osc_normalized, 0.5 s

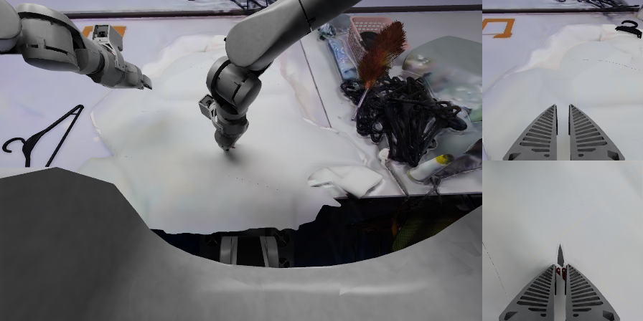R 273 73 93, 25 9 -96, 76 -63 15, 17. L 435 353 213, 62 2 -78, 2 -100 0, 21. Base. Head 0 60. Camera -110 26 653, 50 1 -87, 0 -100 -1

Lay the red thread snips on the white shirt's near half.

[-0.004, -0.002, 0.019, 0.000, 0.000, 0.000, 0.36, 0.000, 0.000, 0.000, 0.000, 0.000, 0.000, 0.63, 0.000, 0.000, 0.000, 0.000, 0.000]
